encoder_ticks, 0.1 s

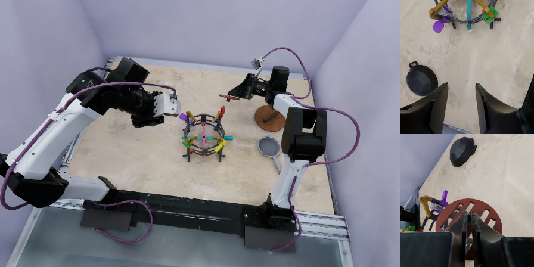R joints 2 119 81 11 -68 19, 472 -125 164, 30 94 -18, 63 -34 -70, 6. L joints -35 77 92 -75 13 49, 233 136 282, 28 -47 -84, -96 -12 -25, 38. Camera -118 -37 864, 47 3 -88, 10 -99 2
2073,3406,2974,2171,1274,2265,6,1649,2921,3095,1200,2199,2608,38

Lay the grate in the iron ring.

2102,3321,3049,1870,1276,2392,0,1580,3004,3233,1167,2268,2823,38
